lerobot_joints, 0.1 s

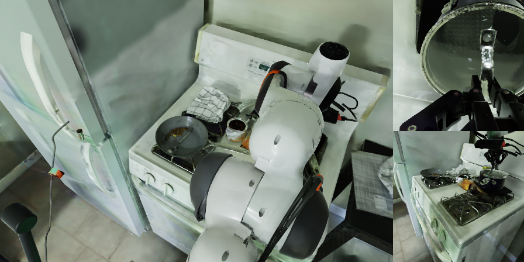R joints 3 25 -8 -85 5 130 -13, 770 -42 185, 34 -1 -94, -12 99 -5, 16. Camera 6 -5 853, 57 30 -76, 47 -88 0
{"j1.pos": 2.9, "j2.pos": 24.6, "j3.pos": -7.6, "j4.pos": -85.3, "j5.pos": 4.8, "j6.pos": 130.3, "j7.pos": -13.5, "grip.pos": 18}

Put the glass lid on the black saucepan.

{"j1.pos": 2.9, "j2.pos": 24.3, "j3.pos": -7.5, "j4.pos": -86.4, "j5.pos": 5.0, "j6.pos": 131.6, "j7.pos": -13.6, "grip.pos": 0}
